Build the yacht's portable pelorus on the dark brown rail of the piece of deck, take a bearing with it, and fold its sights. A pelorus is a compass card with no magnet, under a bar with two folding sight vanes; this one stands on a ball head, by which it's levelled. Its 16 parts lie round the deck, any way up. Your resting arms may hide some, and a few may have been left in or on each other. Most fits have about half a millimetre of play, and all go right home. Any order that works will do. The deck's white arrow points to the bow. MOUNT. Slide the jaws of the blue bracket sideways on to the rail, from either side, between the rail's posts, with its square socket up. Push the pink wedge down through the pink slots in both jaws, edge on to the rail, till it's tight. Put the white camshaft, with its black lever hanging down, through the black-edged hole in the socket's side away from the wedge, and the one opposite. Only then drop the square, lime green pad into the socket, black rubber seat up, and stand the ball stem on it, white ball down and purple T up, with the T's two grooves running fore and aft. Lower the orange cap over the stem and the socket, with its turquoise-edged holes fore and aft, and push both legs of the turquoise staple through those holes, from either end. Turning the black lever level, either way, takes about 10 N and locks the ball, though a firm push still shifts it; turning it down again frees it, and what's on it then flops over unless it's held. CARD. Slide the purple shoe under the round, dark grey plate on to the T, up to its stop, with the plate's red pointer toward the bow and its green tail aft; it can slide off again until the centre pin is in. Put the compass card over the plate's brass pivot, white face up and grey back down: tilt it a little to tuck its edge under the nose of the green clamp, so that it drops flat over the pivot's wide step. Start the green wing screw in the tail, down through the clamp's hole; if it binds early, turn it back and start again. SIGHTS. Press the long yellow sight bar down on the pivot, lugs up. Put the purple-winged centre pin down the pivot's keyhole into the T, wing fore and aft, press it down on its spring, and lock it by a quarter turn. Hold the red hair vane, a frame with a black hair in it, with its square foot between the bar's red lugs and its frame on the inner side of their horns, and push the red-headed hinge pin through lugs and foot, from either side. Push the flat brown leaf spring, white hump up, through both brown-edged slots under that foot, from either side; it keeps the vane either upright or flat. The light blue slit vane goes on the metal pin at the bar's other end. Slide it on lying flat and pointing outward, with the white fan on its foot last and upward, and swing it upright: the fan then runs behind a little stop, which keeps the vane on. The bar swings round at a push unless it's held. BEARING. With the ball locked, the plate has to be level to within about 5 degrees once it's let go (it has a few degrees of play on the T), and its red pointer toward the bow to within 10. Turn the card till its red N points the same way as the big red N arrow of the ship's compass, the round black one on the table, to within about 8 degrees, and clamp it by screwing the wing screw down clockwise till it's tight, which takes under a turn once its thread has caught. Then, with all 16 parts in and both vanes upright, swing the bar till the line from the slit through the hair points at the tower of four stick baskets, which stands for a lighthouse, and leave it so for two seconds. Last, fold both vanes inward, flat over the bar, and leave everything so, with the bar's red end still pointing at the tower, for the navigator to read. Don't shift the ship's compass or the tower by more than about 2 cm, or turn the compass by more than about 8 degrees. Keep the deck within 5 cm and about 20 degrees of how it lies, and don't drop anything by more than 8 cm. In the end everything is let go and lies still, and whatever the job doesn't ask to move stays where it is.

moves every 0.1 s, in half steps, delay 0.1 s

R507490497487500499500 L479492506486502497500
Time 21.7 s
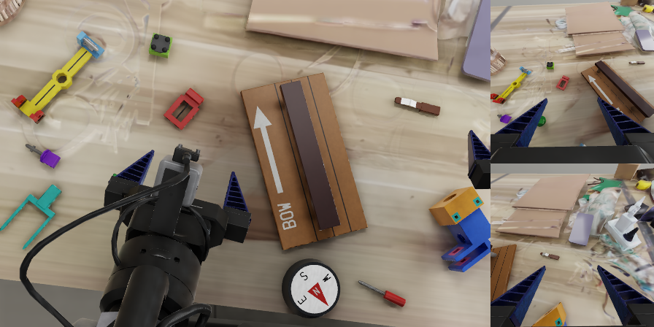C578 R613687293494560580600504504104e616641175 L506686280523558578597497474104e474623167

R515480494471500498500 L460486514472504494500
R526454500457500495500e581528618 L431466532462506496500
R532444498446502494500e603520672 L415460536452506498500
R539434500442500491500e595500708 L402452545454502508500
R539432500439500492500e668414713 L400456546454494514500
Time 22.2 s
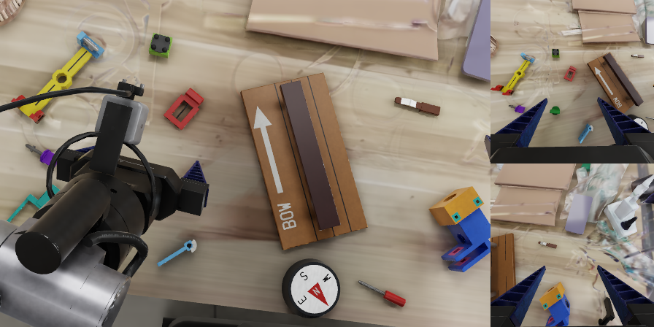C578 R617682290495585553600504502104e630643197 L492681283528581552595483475104e450622188

R539442502446502494500e697340678 L401458544459486521500
R550454495450500488500e638336637 L401458544464482523500
R538468498464500491500 L417464535472480522500
R522478500476502494500 L426470531478480520500
R512490497488502496500e519452527 L450482520484486515500
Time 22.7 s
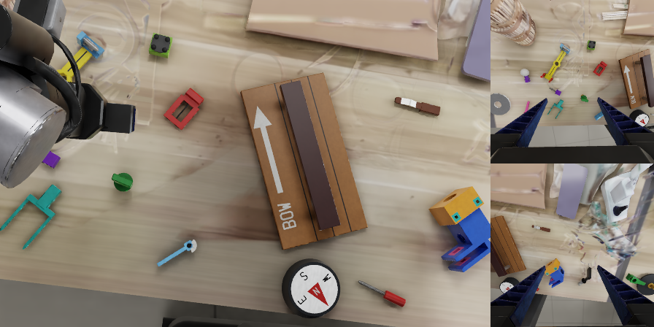C578 R623670289498599514600502502104e659619233 L468672292508597524600494494104e435612220

R509496501e520460512 L461486515489488511500e485448543
R504502499 L481494506493492505500e487460522
L491498504
hold
hold
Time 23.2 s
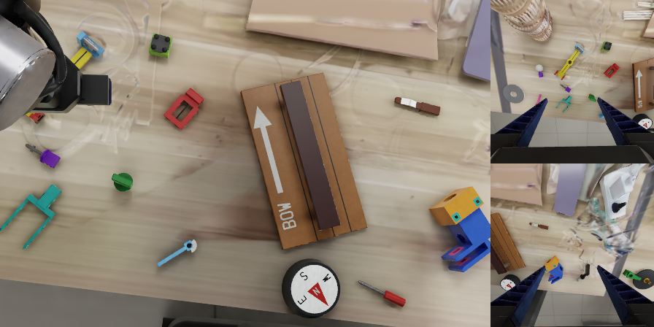C578 R624669288500599511600500501104e661613236 L462669295500598518600500501104e432604229

hold
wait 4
R487514490489488504471
R473528481475476508471
R451550468461462509483e466498556
R438564458454450508500e447500573
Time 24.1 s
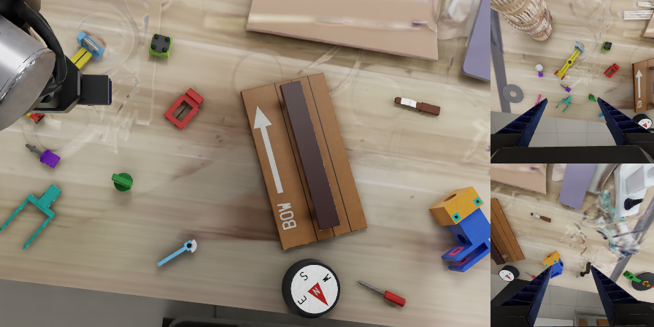C578 R621673286496600498599504513077e658613240 L462669295500598518600500501104e432605229

R435572455453448495500
R431574450455450484500
R436566457467458476500
R451556463478466472500
R464540474486476475500
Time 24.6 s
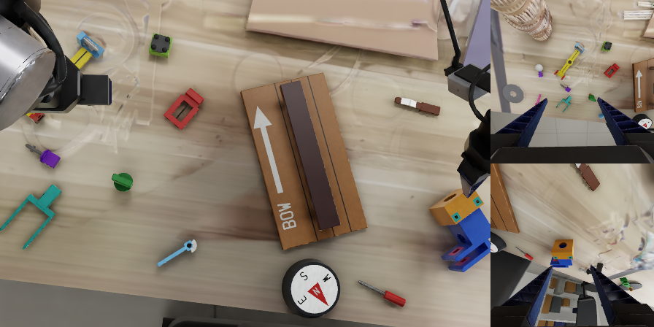C578 R605691275514592464587506550076e638616258 L462669295500598518600500501104e432605229

R472530479490482480500
R487516490496492491500
R494504496e490492508
Re500490506
hold
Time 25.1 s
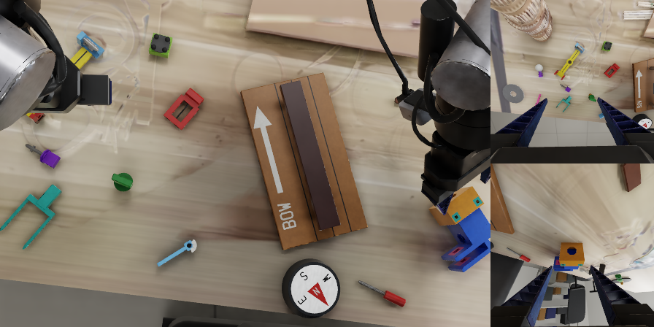C578 R600696271527588461582500558076e626617263 L462669295500598518600500501104e432605229

hold
hold
R502514493501500502492
R504528490503500501492
R507520491502500499495
R505516491e508482510
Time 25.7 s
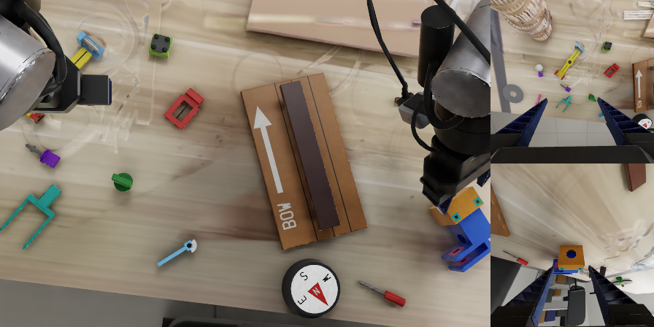C578 R601699270527589462582500558069e627618262 L462669295500598518600500501104e432605229

R504520494501500502500e509476512
R509518496
R509516494
R505512496501500502500
R505510496e504482509
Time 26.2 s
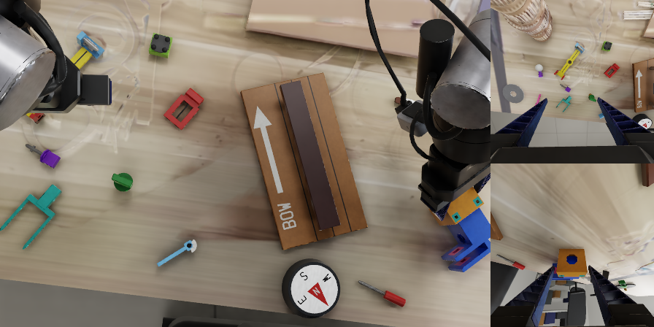C578 R602703269526589463582500558068e628615263 L462669295500598518600500501104e432605229

R503510497e501478513
R506508500
R506508498
R504508499
R503506497499502498460
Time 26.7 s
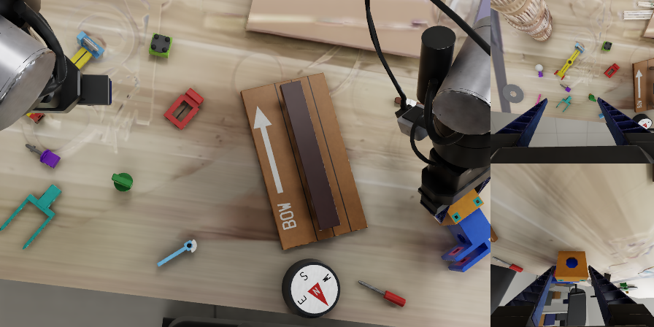C578 R602705268525590463582501558068e628613264 L462669295500598518600500501104e432605229

R501504497500500500460e496492506
R497502499500500500460e496492506
R498502501500500500460
R497502499500500500460
R497502499500498500460
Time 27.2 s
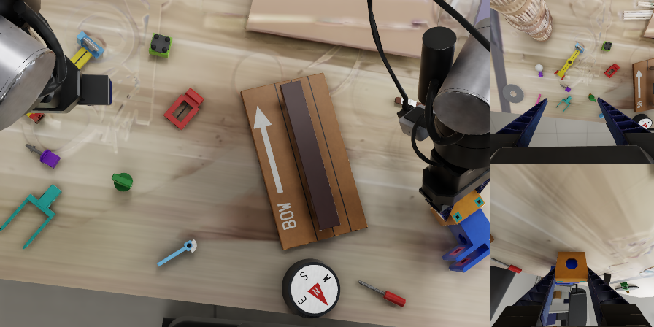C578 R603705268525589463582500557054e629612265 L462669295500598518600500501104e432605229

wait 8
R494494502509500507490
R492486507520502512490
R494474511530504521490
R487470511536504526490
R488468509539504528490
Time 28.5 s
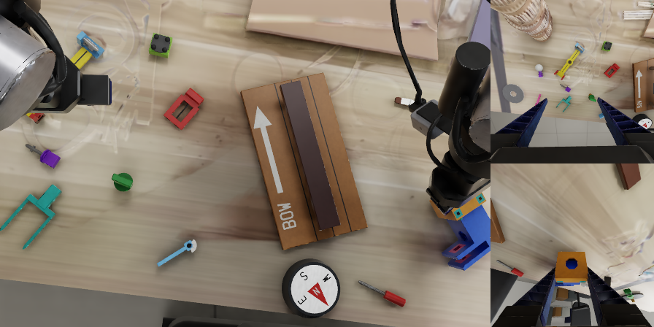C578 R602702270515596478584499555054e639608261 L462669295500598518600500501104e432605229

R486470508539502528490
R488474507540502525490
R486476508540504525490
R487478505538504526490
R490480506540504525490
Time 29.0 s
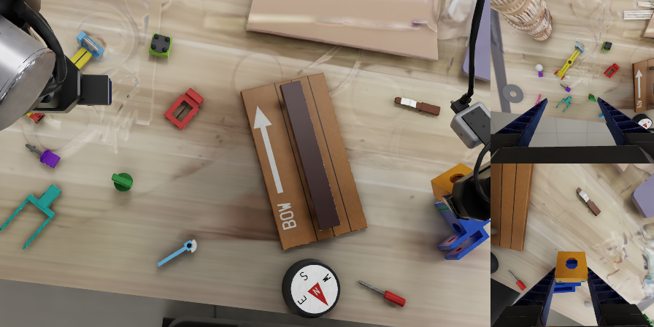C578 R599696275492598516586498551054e659602247 L462669295500598518600500501104e432605229

R489484504539504523490
R489488500537504524490
R492492501539506523490
R494496500539506521490
R492500501539506521490
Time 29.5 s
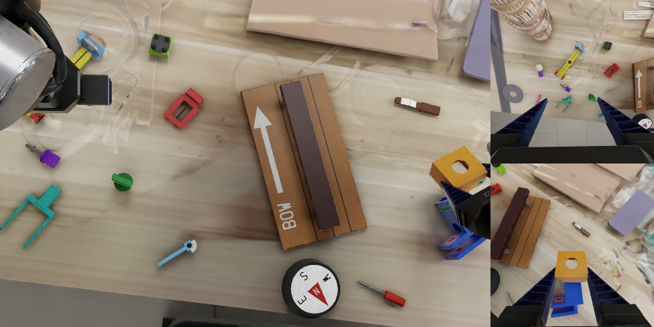C578 R597692279474581553589498546054e669603227 L462669295500598518600500501104e432605229

R497504503539506521490e501544399
R498512501533506517490e491546407
R499514503527506515490
R500510504522504511490
R503512503516504507490
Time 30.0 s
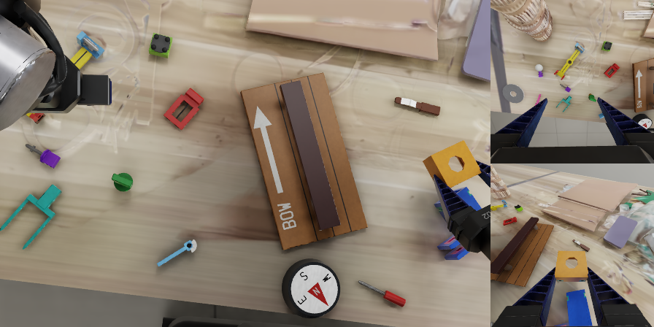C578 R595692281465554576591499543054e669612206 L462669295500598518600500501104e432605229

R501506502508504503490
R502504499
hold
hold
R499498503
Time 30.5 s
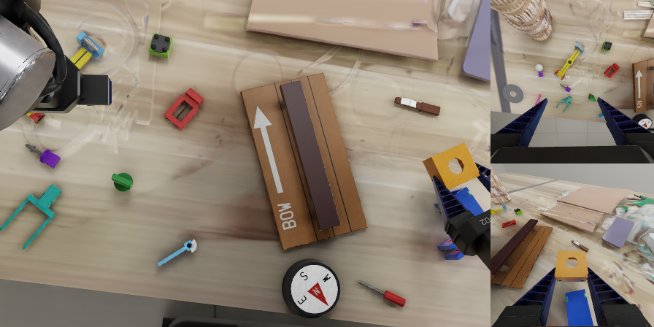C578 R595693281465550579591498541054e667615202 L462669295500598518600500501104e432605229

R499498503
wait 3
R521506515500502500490
R542512529500506500490
R577520547501510497490
R594524557504512499490
R606526566503514497490
R606528561501514497490
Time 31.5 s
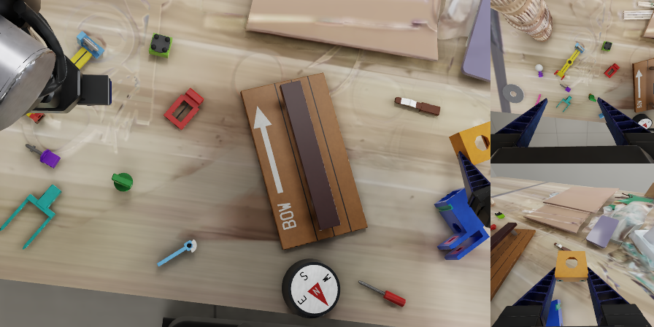C578 R609697291471548582594500533054e667615203 L462669295500598518600500501104e432605229

R571530543501508497490e489518494
R541538522e480532488
R515536505
R512528504
R502516499
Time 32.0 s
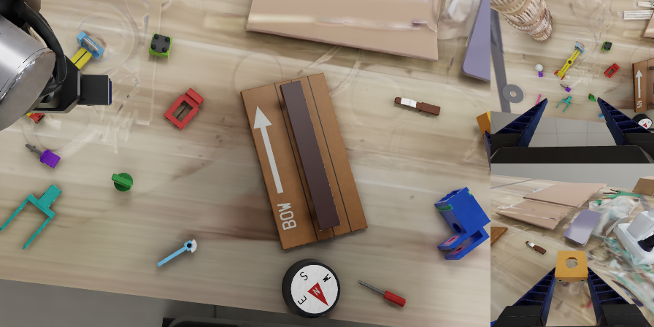C578 R621704299475548584596499529054e665618202 L462669295500598518600500501104e432605229

R504508499
R502502499
hold
hold
hold
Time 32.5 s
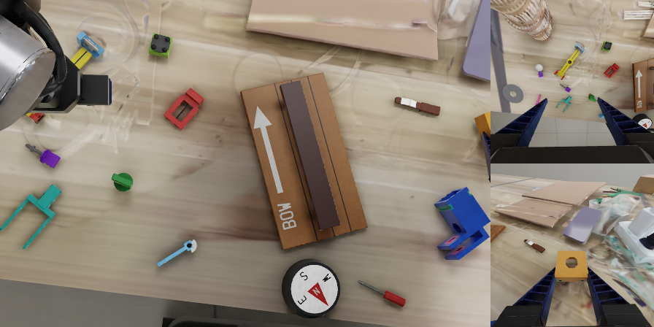C578 R622705299476548584596499529054e664620202 L462669295500598518600500501104e432605229

R502506499502502499490
R502510499
R502512499
R503508501
R502508499
R503508501
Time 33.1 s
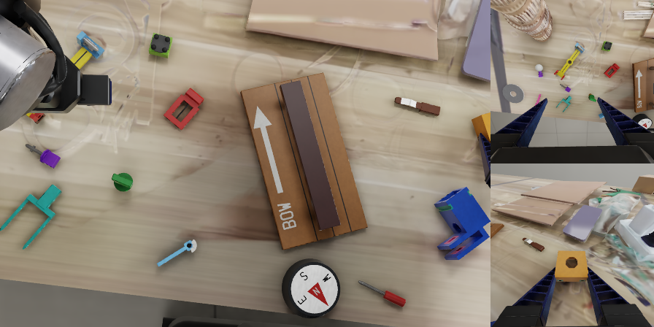C578 R622707298476548585596498528054e662622201 L462669295500598518600500501104e432605229

R502508499
R500506500
R502506499
R500500500
hold
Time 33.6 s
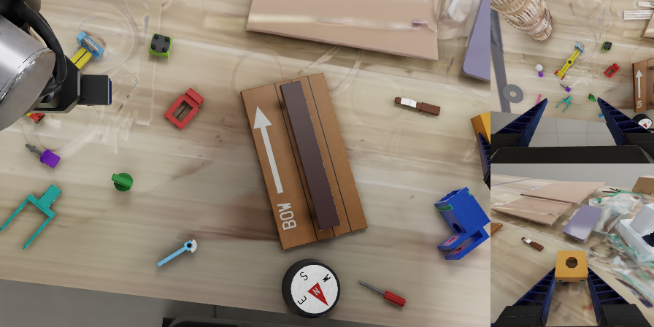C578 R622708299477547585596498528054e662623201 L462669295500598518600500501104e432605229

R499498498
hold
hold
R504500500
R504500500
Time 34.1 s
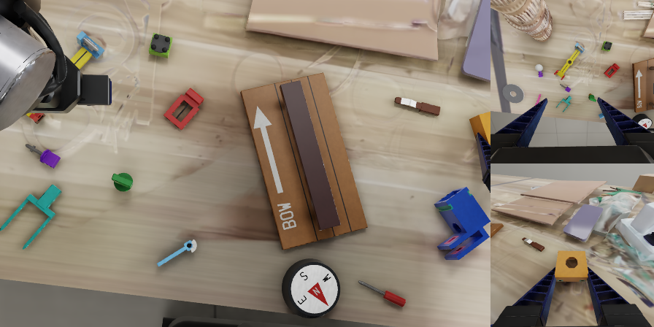C578 R621708299476548585596499528054e662623201 L462669295500598518600500501104e432605229

R504500500502500499514
R502500499502500499513
R502502499500500500511
hold
hold
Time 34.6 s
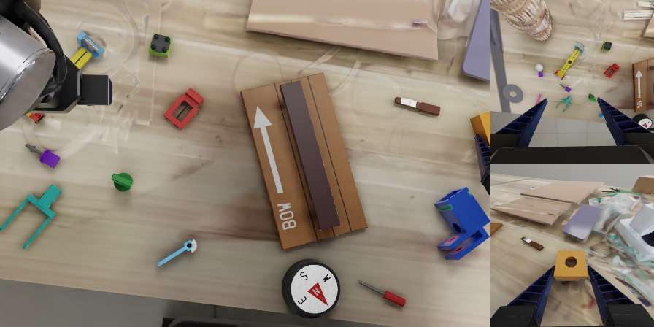C578 R622708299476547585596498528065e662622201 L462669295500598518600500501104e432605229

hold
hold
hold
hold
hold
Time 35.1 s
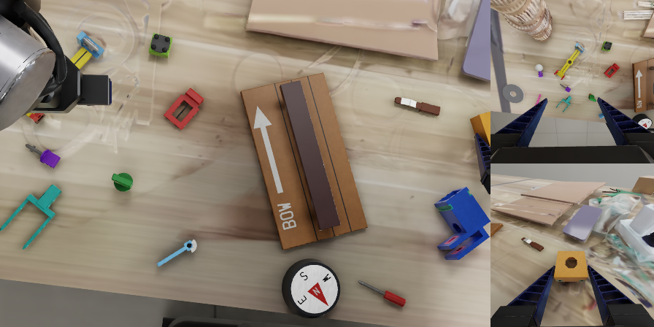C578 R622708299476547585596498528065e662622200 L462669295500598518600500501104e432605229

hold
R504486483
R509472468
R514454454497512508500
R509442447494522517500
R496450458490540534500
R491462478484556545500
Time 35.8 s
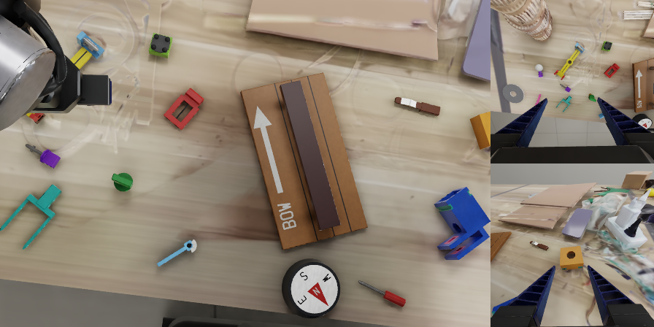C578 R624699289483548586599509515065e666615194 L462669295500598518600500501104e432605229

R486470486483562550500
R484474487483562550500e481524480
R487482484482564548488
R488480485482566546488
R483484483482566546492
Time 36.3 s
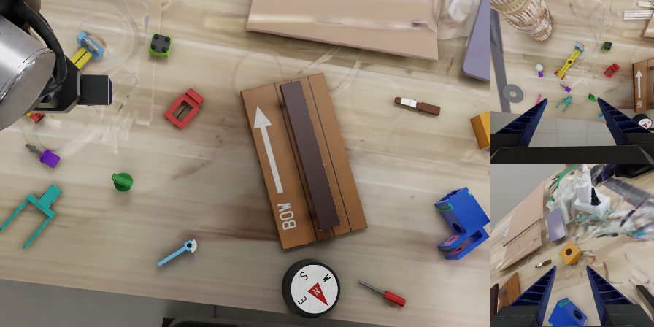C578 R622694284509561579577546456058e662619190 L462669295500598518600500501104e432605229

R479486485481566544500
R481488484480566542500
R481486486482566542500e431568504
R481490484480568542500e419568508
R479494480478570543500
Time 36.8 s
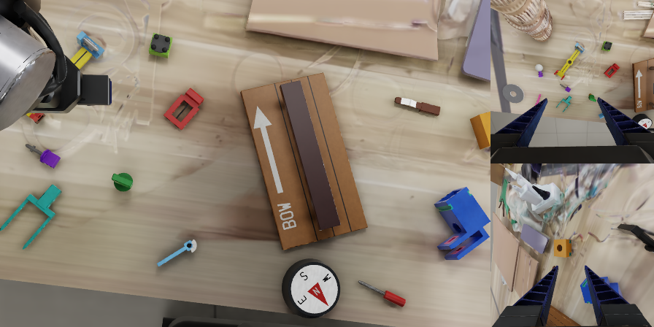C578 R618692279522581554515552416054e648634191 L462669295500598518600500501104e432605229

R476498482479568539500
R472502479476568537500
R466512475474568536500
R464516474473568534500
R464516474473558530500
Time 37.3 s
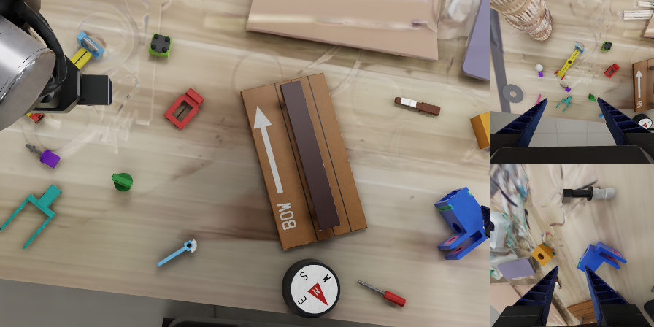C578 R610694272514597520444525421054e630646199 L462669295500598518600500501104e432605229

R480512478476548520500e581466569
R487510484482534514500e537480539
R487510490487524510500
R496506495493512505500
Re506496504
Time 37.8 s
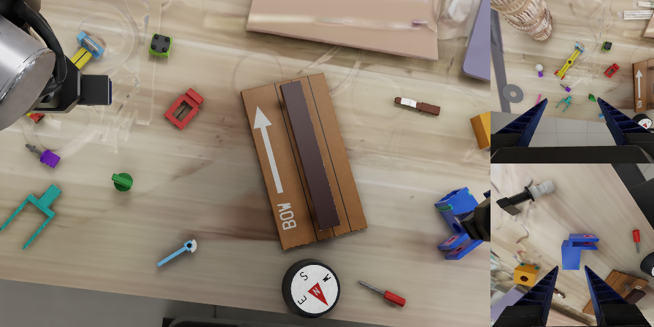C578 R604697267501600501417501444054e639642210 L462669295500598518600500501104e432605229

Re509494505
R504500500
hold
hold
R504514499
R504528500497498499500
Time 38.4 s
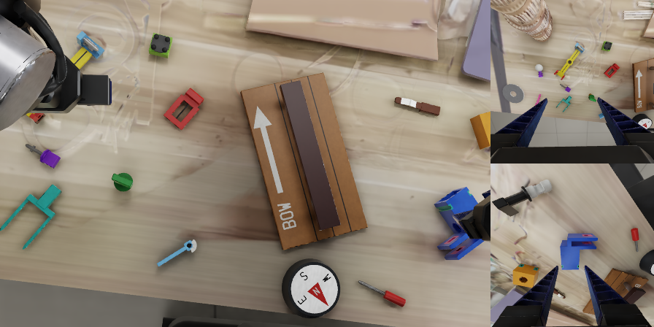C578 R604698267500600501417500444054e640642211 L462669295500598518600500501104e432605229

R506522498e524484512
R504520500e532480515
R505522502
R501522497
R502518499
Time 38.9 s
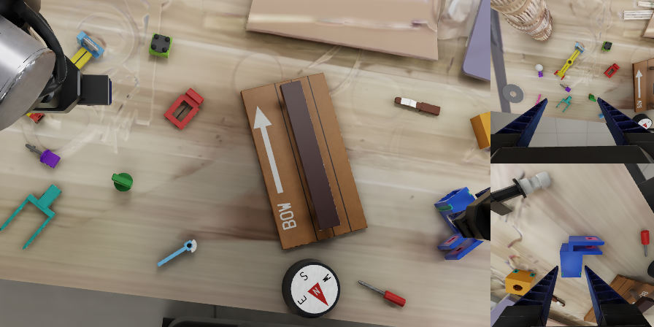C578 R604703267500600500417500444054e644639212 L462669295500598518600500501104e432605229

R502514499e521484515
R501512497e524482518
R504510500
R499512498
R500510500
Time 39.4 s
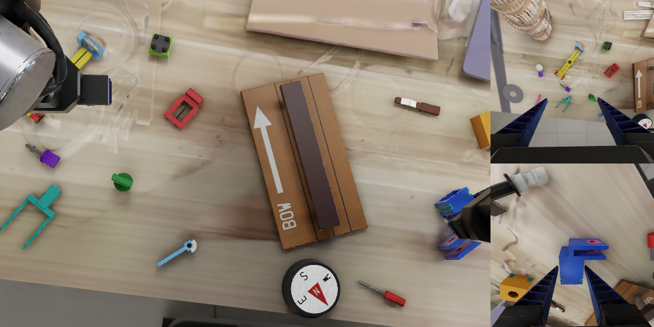C578 R605707267500600499417500444054e647637213 L462669295500598518600500501104e432605229

R500510500e511490513
R499506498497500499460e511490513
R504502500499498498460
R500500500500500500460
R499500498500500500461
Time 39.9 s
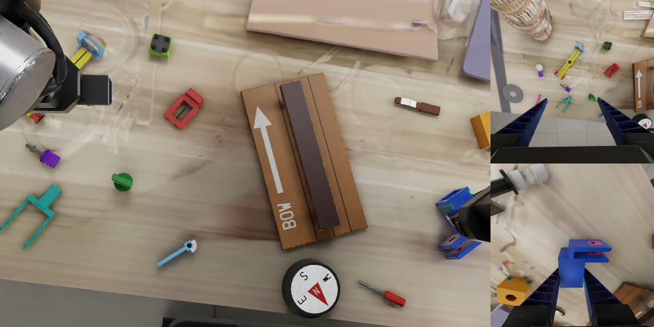C578 R605708267501600499418500443040e648636215 L462669295500598518600500501104e432605229

R499500498500500500461
hold
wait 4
R500480500 L526500505493484503460
R498458501 L550500508487466505460
R463442521517488526490 L582498517480450508463e543506620
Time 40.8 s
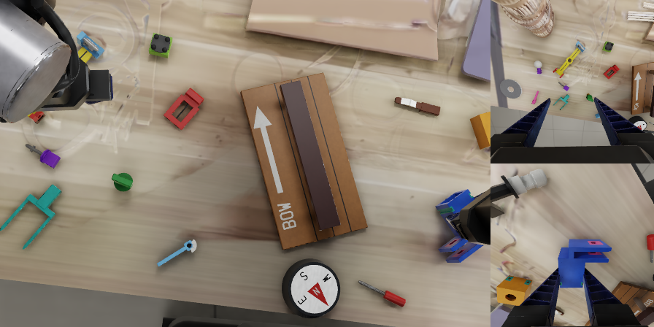C578 R605706266501600498418499443040e649635213 L465669295497599514599501511081e435605235

R426438536530478548490e538472455 L602498520473434508483e571512642
R413444535534474560490e533474435 L611496520471432509494
R407450537538470564490 L614498515471432509500
R423460533533476556490 L607496509472430511500
R439470531527482547490 L607496503472428511500
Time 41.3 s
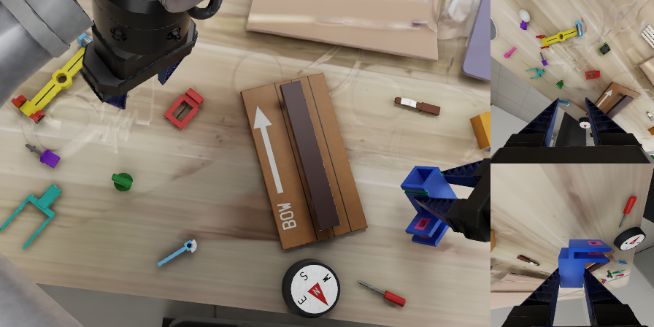C578 R583692274453586518438483423040e655631204 L492669297491598484574517565054e453606264

R454478525520486535490 L606498497470428510500
R467486520512492525490 L607500492470428510500
R482490514508496514490 L608500490471428509500
R496496510 L611498486471428509500
R498498505 L612500484471426509500e554502517
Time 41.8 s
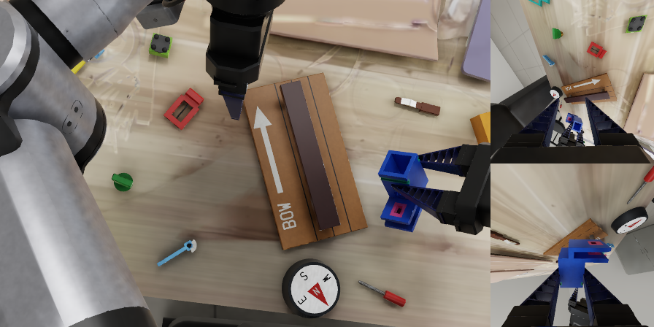C578 R574687277432570523451481415040e654632201 L521669295503590456518543589054e473606278

R498496505 L613502481471426507500e539500512
R498496505 L607516477471428509500
R500496504 L610524469471428509500
R500498504 L607536462471430507500
L606544458472432507500
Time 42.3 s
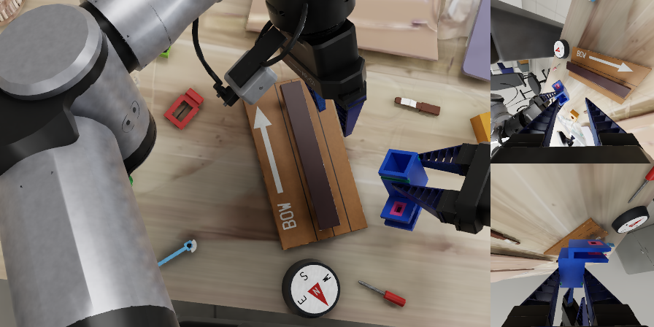C578 R574687278432570523451481415040e654632201 L551672289532578445457563565054e482611279

L591544458476442505500
L577538461480454504500
L555530472486466503500
L541522479490474502500
L520510490494486502500
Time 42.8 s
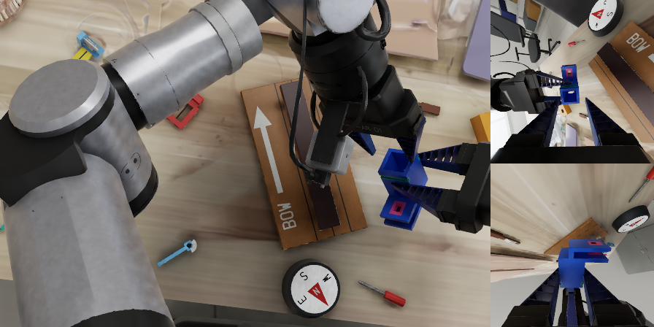C578 R574687278432570523451481415040e654632201 L571681281552570451433569527054e482622272

L506504493
hold
hold
L510510492
L516518485
L515518483
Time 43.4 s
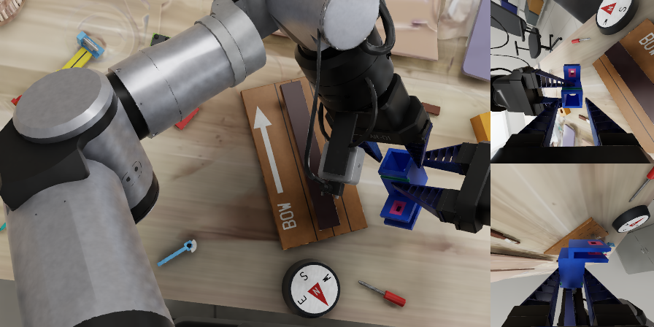C578 R574687278432570523451481415040e653632201 L574683279554570452431569524054e483624271

L510516487
L509516490
L507514491
L503508497
L503508497
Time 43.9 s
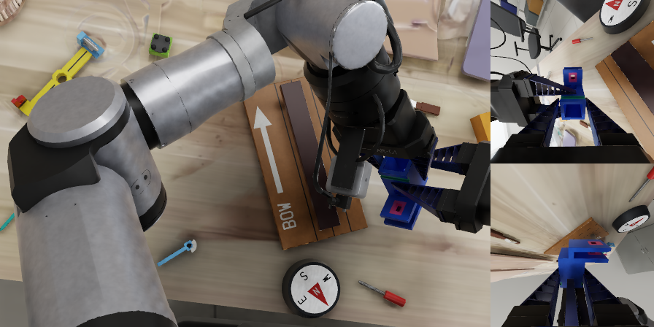C578 R574687278432570523451481415040e653632201 L576687276553570452432569524054e485626270

L505510496
L506510493
L505510496
L503508497
L501506497
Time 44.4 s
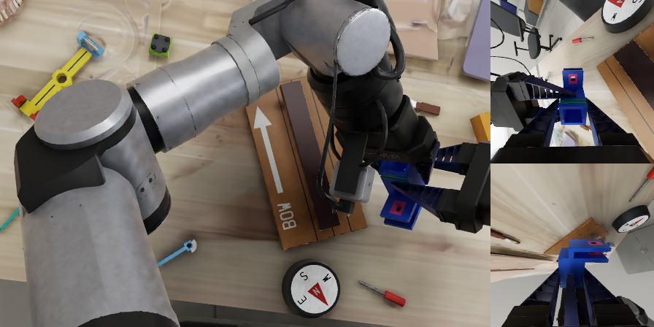C578 R574687278432570523451481415040e653632201 L578688275553570452431569524054e486627270

hold
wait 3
L498502501500502500500
hold
L500500500500502500460
L500498500500500500460
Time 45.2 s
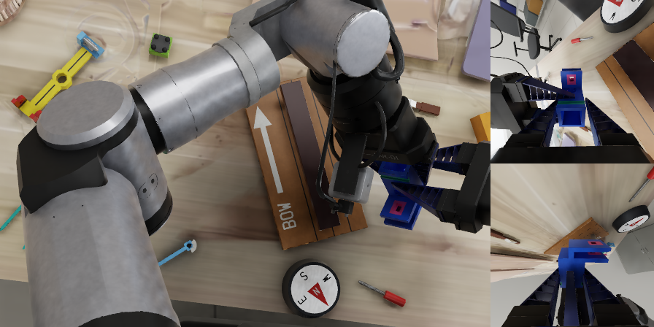C578 R574687278432570523451481415040e653632201 L578689275553570452432569524048e486627269

L500500500500500500460
L500498500500500500461
L500500500500500500461
L500500500500500500461
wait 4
R500500500500500500514
R500500500500500500512
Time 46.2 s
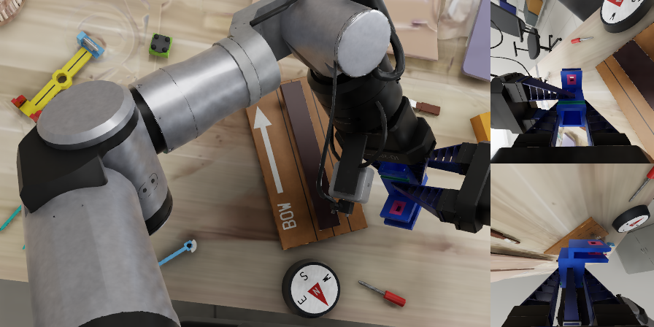C578 R574687278432569523451481415040e654632201 L578689275553570452431569524040e486627270

R500500500500500500510
hold
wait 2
R513486495
R526472490
R538468487
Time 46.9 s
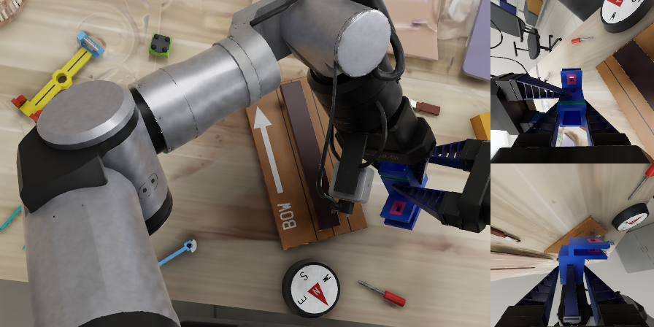C578 R575685278431569524451480415050e654631200 L578689275553570452431569524040e486627270

R537468485
R524482490
R509496494
R502502495
R502502495
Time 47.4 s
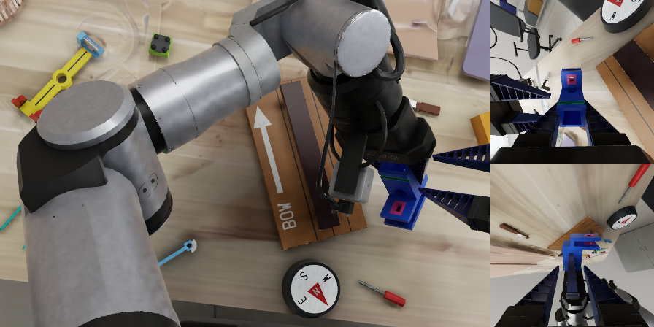C578 R580680276432569524451481415050e659626198 L578689275553570452431569524040e487626270

R503502497
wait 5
R504476505491506506500 L495502515512514504490
R509452512485510510500 L488504530525526509490
R520430529475516518500 L484504552539542517490
R527420536465522527500 L477508561549552521490
R539454549459528531500 L478506569552554522490
